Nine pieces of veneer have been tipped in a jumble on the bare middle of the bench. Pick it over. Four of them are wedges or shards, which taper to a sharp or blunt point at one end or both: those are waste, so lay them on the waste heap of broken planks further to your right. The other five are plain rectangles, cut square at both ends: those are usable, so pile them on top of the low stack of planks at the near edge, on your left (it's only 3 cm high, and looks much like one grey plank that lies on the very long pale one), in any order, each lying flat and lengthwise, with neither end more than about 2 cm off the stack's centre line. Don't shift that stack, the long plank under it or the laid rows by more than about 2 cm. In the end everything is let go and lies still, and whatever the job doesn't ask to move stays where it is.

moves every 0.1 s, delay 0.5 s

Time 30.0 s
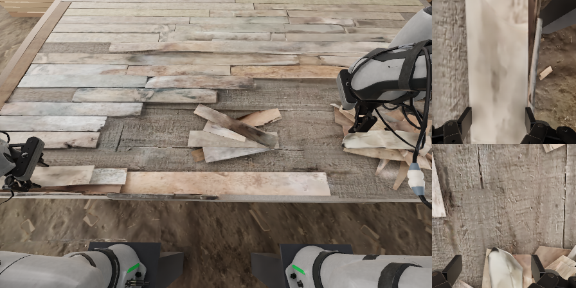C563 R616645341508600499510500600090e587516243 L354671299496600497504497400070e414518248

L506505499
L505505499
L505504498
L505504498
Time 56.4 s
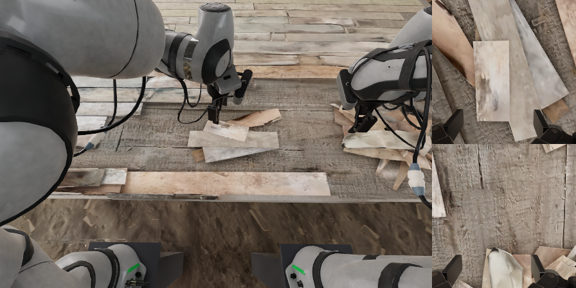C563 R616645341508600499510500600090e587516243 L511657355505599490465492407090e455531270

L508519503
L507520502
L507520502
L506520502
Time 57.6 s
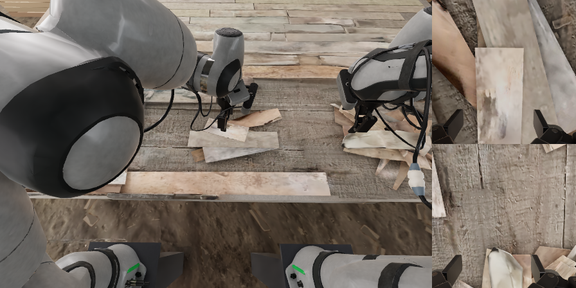C563 R616645341508600499510500600090e587516243 L516671356504599488468489406090e462539278

L498496496
L498496496
L498497496
L498497496
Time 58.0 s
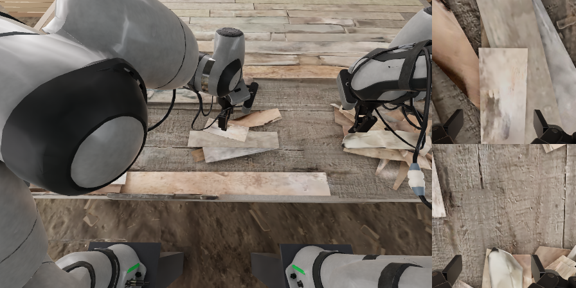C563 R616645341508600499510500600090e587516243 L516671357504599488468490406090e462540278

L497498495
L497499496
L497500497
L498500498
hold
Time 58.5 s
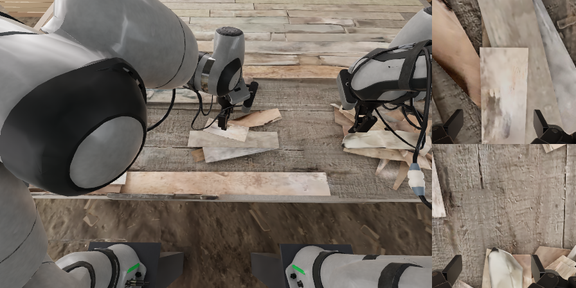C563 R616645341508600499510500600090e587516243 L516670357504599489468490406090e462539278

hold
hold
hold
L499505501
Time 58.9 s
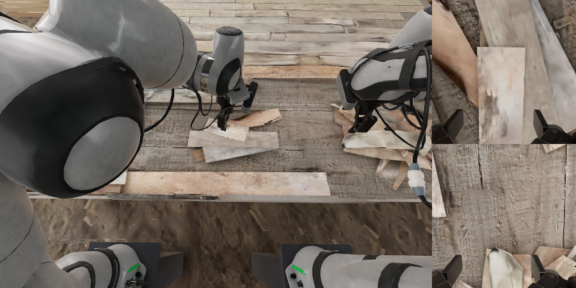C563 R616645341508600499510500600090e587516243 L515670356503599488468490406090e461539278

L496510502
L492520503500501500500
L489528505500502501500
L489532507
L491534510
L494529511
L497524511
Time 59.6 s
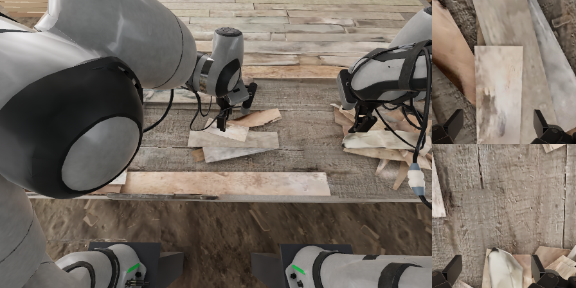C563 R616645341508600499510500600090e587516243 L514671355503599487468489406090e461539278

L500519510
L502516510
L503514509
L503514509
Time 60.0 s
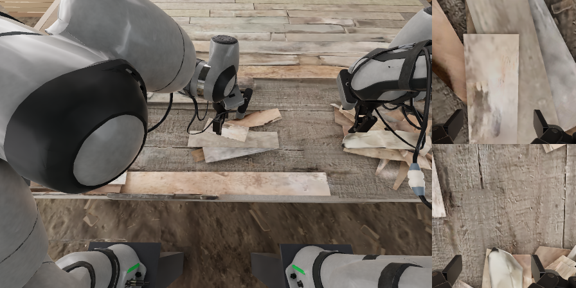C563 R616645341508600499510500600090e587516243 L510677355501599486467488406090e462540279

L503513509
L503513509
L503513509
L503513509
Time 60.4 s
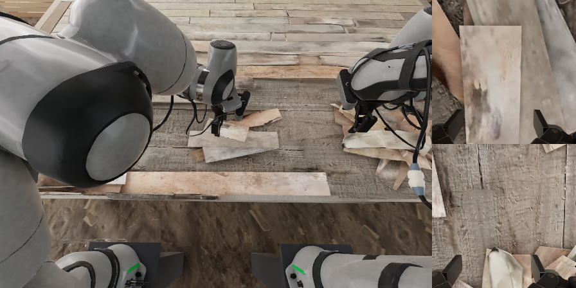C563 R616645341508600499510500600090e587516243 L509679355501599486467488406090e462541280

L503512509
L503512509
L503511507
L504507505
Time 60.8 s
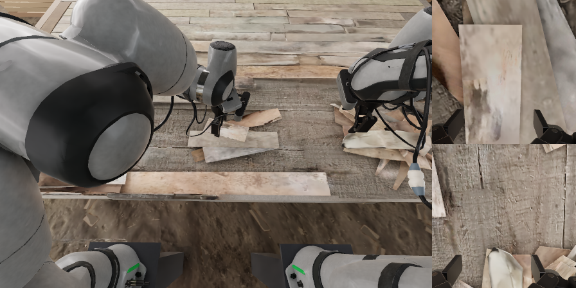C563 R616645341508600499510500600090e587516243 L509680355501599487467488406090e463542281

L505503504
L505500503
L503498502500500499472
L501498500500500500472
L499498499499500500473
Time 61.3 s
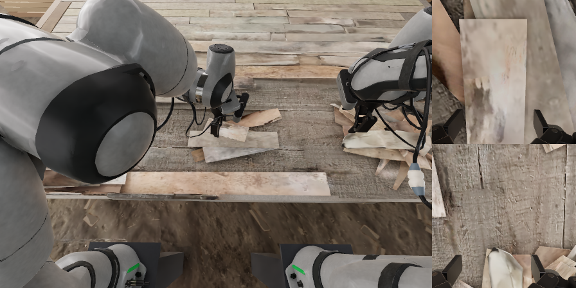C563 R616645341508600499510500600090e587516243 L509683356502599488467489406090e463543282

L499500499500500500489
L498501497500500500489
L499501497500500500489
L499500498
